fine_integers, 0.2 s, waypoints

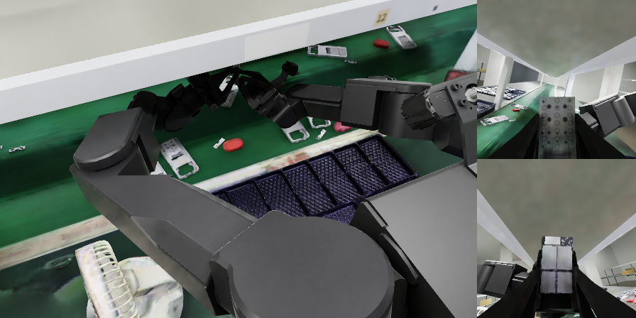R 542 31 252, 16 64 75, 98 -4 -17, 37. L 548 48 275, 7 -91 42, -98 2 21, 37. Camera -59 288 747, 59 -25 -77, -39 -92 0
54249,3072,25228,-6866,-4074,-14724,3725,54801,4826,27510,9953,-7252,12460,3673

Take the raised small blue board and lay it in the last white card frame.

54260,3044,25220,-6870,-4075,-14729,3313,54785,4829,27522,9946,-7248,12452,3118
